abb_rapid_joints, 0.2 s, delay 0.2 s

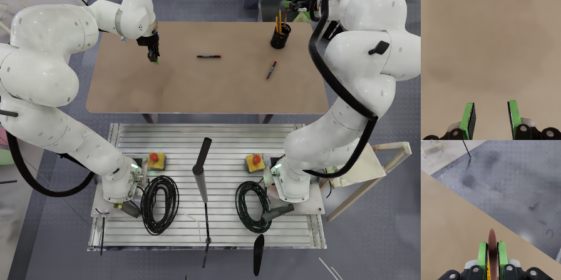R joints -3 9 -5 -113 77 138 -101, 711 -383 229, 62 57 -54, 67 -74 -3, 10. L joints -34 -5 14 -129 2 125 -110, 481 234 123, 0 0 -100, 100 -1 0, 36. Camera -254 -18 960, 36 0 -93, 0 -100 0
T_ROB_R: MoveAbsJ [-2.6,8.6,-4.5,-113.4,77.1,137.8,-100.9], vmax, fine, tool0;
T_ROB_R: g_MoveTo 9.5;
T_ROB_L: MoveAbsJ [-34.2,-4.5,14.3,-129.0,2.0,125.5,-110.1], vmax, fine, tool0;
T_ROB_L: g_MoveTo 36.2;

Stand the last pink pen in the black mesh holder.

T_ROB_R: MoveAbsJ [-3.4,10.2,-4.4,-111.8,80.0,135.5,-106.3], vmax, fine, tool0;
T_ROB_R: g_MoveTo 0.0;
T_ROB_L: MoveAbsJ [-33.7,-5.9,14.6,-130.0,2.8,125.1,-109.8], vmax, fine, tool0;
T_ROB_L: g_MoveTo 35.8;
